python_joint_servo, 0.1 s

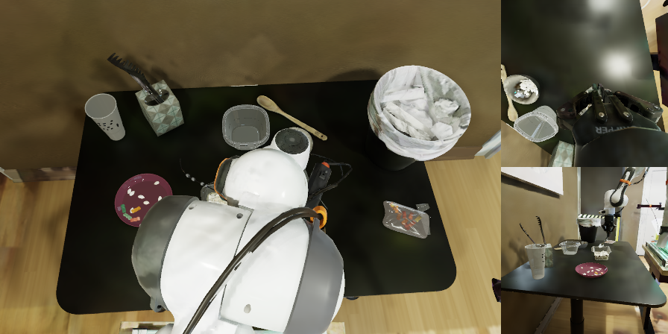R joints -18 7 0 -150 1 157 -84, 411 -130 154, -1 0 -100, -91 42 1, 10. Camera 33 -48 1137, 45 0 -89, 1 -100 0
arm.servo_j([-0.308, 0.123, 0.005, -2.617, 0.020, 2.736, -1.467])
arm.gripper.move(0.010)

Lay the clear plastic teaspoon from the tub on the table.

arm.servo_j([-0.316, 0.047, 0.003, -2.662, 0.027, 2.711, -1.493])
arm.gripper.move(0.000)
